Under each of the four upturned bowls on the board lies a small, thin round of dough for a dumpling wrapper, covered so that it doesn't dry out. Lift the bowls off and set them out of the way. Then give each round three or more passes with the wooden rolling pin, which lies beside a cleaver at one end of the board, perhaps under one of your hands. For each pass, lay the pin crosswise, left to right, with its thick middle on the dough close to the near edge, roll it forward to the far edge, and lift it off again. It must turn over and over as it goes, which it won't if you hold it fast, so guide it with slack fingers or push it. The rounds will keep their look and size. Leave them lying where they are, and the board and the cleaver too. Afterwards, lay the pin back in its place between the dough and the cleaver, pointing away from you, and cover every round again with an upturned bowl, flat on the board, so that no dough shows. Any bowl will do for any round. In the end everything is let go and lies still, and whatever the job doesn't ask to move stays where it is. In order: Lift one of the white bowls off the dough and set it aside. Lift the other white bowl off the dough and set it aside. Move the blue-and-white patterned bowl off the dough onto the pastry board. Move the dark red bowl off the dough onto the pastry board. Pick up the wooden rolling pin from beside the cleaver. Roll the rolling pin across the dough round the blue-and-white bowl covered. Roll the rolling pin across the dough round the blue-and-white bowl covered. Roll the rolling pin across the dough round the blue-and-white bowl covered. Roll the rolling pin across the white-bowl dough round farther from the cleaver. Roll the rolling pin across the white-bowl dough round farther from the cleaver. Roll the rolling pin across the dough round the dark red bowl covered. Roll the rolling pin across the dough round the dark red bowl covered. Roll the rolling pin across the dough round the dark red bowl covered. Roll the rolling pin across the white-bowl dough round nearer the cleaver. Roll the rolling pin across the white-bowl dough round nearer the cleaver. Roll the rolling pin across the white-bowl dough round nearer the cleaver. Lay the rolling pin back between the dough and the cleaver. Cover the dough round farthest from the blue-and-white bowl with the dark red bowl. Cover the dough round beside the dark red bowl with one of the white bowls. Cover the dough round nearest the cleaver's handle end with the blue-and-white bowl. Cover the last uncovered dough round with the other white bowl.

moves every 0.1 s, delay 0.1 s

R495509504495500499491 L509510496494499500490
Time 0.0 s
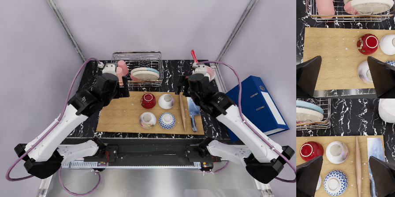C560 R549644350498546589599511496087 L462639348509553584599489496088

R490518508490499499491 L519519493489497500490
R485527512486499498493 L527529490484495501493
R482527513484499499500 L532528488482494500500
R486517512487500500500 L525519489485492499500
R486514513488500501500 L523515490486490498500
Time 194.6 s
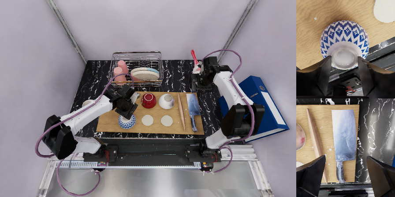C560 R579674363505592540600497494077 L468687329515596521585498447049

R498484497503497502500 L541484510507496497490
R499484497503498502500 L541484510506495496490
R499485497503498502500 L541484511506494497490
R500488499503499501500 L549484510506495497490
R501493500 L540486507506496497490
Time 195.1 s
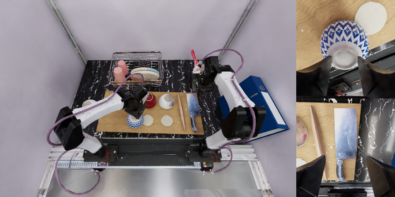C560 R578671361502591541600499497077 L483687330515596523585499447049

R501498501 L539486505505495497490
R501502501 L539485507505495497490
R501502501 L549484509506495497490
R501502502 L539485506505496498490
R500502502 L537486503504496498490
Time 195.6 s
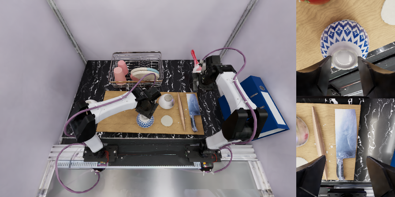C560 R578670361502590543600499497077 L498687330516596524585499447049

R500502501 L537485503504496499490
R500502501 L545485504504496499490
R500502501 L537486503504497498490
R500502501 L535487501504497499490
R500502501 L534486502504496499490
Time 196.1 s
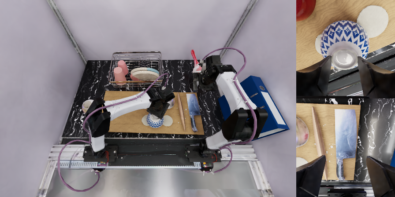C560 R578670361502590543600499497077 L513688330516596524585499447049

R500502501 L543484503504496499490
R500502501 L536485502504497498490
R500502501 L529491499503497499490
L520495499503497500490
L521496502504496500490
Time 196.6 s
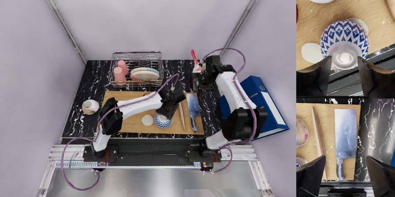C560 R578670361502591542600499497077 L526689330516596524585499448049

L521496502504497499490
L515492501504497499490
L509492502504498499490
L506492503504498498490
L505493504505498498490
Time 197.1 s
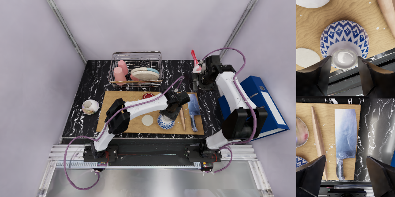C560 R578670361502591542600499497077 L531692329515596524586500449049

L505496503504498498490
L505499503504498498490
L504502503504498499490
L503503502504498499490
L504500503504498499490
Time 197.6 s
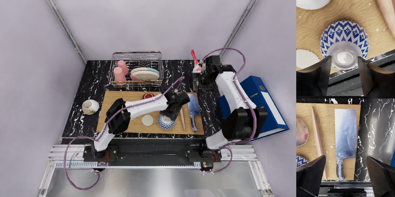C560 R578670361502591542600499497077 L531694329515596524586499449049

L504498503504498499490
L504495503504498499490
L504494503504498499490
L504494503504498499490
L503494502504498499490
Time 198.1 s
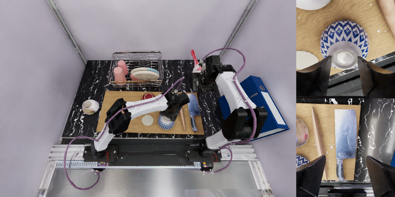C560 R578670362502591542600499497077 L531695330515596525586500449049

L503495502503499498490
L503495502
L502495502
L500495501
L500496500
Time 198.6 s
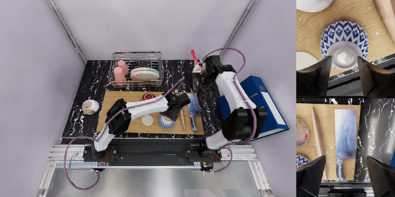C560 R578670362502591542600499497077 L532695330515595528587501450049

L500496500
L500496500
L500496500
L500496500
L500496500
L500496500
L500496500
L500497500
L500497500
L500497500
L500497500
L500498500
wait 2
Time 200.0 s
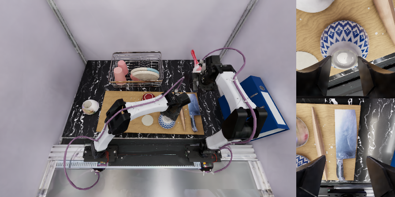C560 R578670362502591542600499497077 L532694330516595528587500450049

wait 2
L499503499
L499505500
L500508499
L500510499
L500508499
L500506500
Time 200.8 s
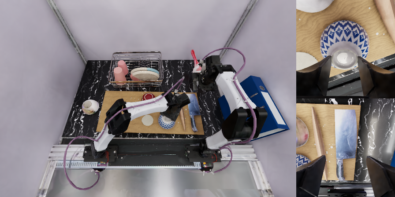C560 R578670362502591542600499497077 L532695330516595528587500450049

L500503500
L500503500
L500503500
L500503500
L500503499
L500503499
L500503500
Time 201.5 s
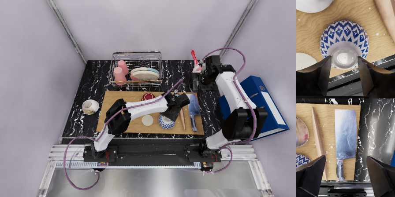C560 R578670362502591542600499497077 L532695330516594528587500450049

L500503500
L500503500
L500503499
L500503500
L500503500
L500503500
L500503499
L500503499
L500502500
L500502500
L500502500
L500502499
L500502499
L500502500
L500502500
L500502500
L500502499
L500503500500500501529
L500505500500500501529
L500504500500500501525
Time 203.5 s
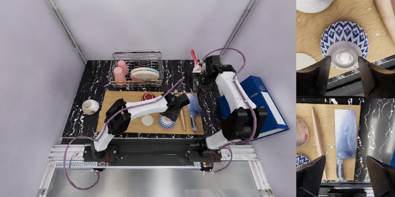C560 R578670362502591542600499497077 L533696330517594529587500450064

L498504499
L497490499
L496476498
L485462501499498503500
L476450503499496502500
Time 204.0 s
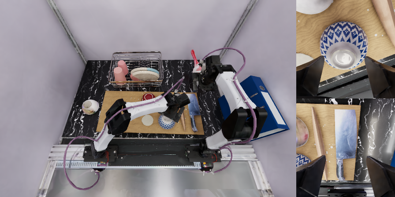C560 R578670362502591542600499497077 L533692331518594529587499450077

L460462505498494503500
L448469507498493502500
L442474510499492501500
L453482508499493501500
L460487508500494500500
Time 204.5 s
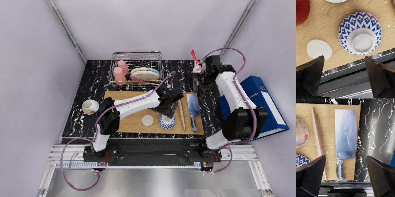C560 R578670362502591542600499497077 L520685332513595528590500456077

L461491507500495500500
L453493507499494500500
L462488509500495499500
L464486511501495498500
L463488510502496498500
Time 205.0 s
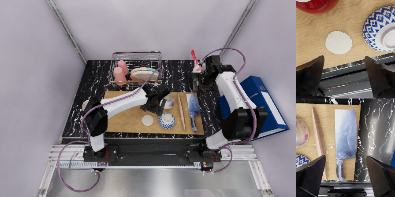C560 R578670362502591542600499497077 L505685335510596527594500465077

L455492508501495500500
L462491507501496500500
L464489509501496499500
L463491509501496499500
L454494508500496500500
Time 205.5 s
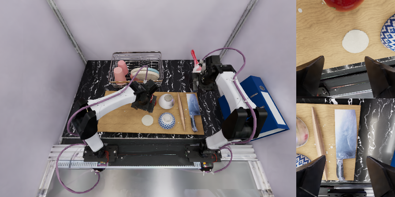C560 R578670362502591542600499497077 L492685339509596528596499472077

L462493507500496500500
L462492507500497500500
L462493507500497500500
L454495507499496501500
L462494505500497501500
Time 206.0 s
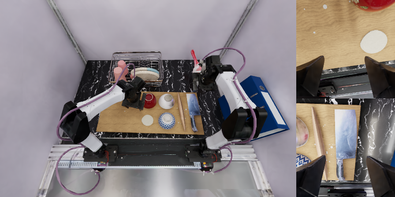C560 R578670362502591542600499497077 L477685342507596528598499480077

L463493505500497500500
L462494504499498500500
L455496505499496500500
L462495505499497501500
L463495503499498501500
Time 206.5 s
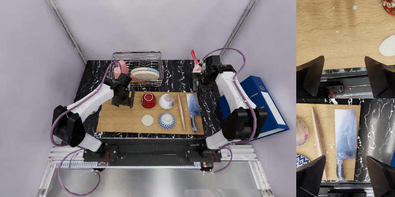C560 R578670362502591542600499497077 L461684346505596528599498489077

L463495503499498501500
L456496503499497501500
L462496503499497501500
L464495502499498501500
L463496503499499500500
